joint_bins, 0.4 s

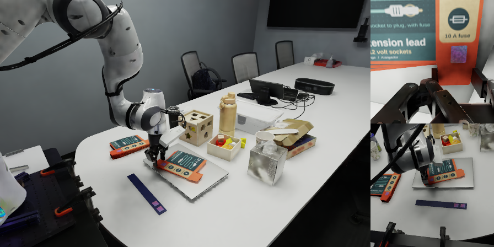R joints -12 50 11 -118 -30 167 -82, 549 53 39, 3 5 -100, -96 -27 -4, 49. Camera 123 -661 629, 57 69 -44, 77 -64 -2

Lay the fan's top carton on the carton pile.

128 128 128 128 128 128 128 115
